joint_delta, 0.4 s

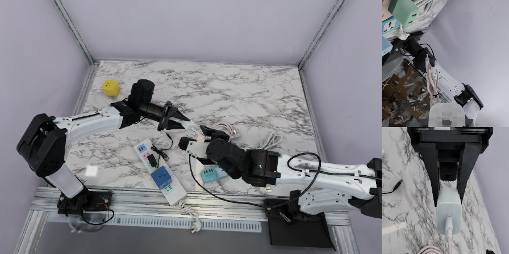R joints 77 78 61 -18 35 -29, 183 -42 248, 71 53 -47, 67 -29 69, 55. L joints -38 101 65 6 61 -109, 252 12 211, -21 -95 -24, 66 -32 68, 26. Camera -114 -29 872, 47 3 -88, 4 -100 -1

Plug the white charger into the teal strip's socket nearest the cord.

R500507510511504502499 L499489506488515504474
